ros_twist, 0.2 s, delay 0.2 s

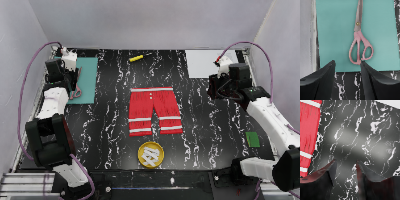R 330 -243 175, 72 20 -66, 26 -97 -2, 34. L 454 394 147, 80 10 -60, -12 -94 -31, 41. Camera -171 92 945, 52 -7 -85, -10 -100 2

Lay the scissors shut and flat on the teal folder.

finished: true
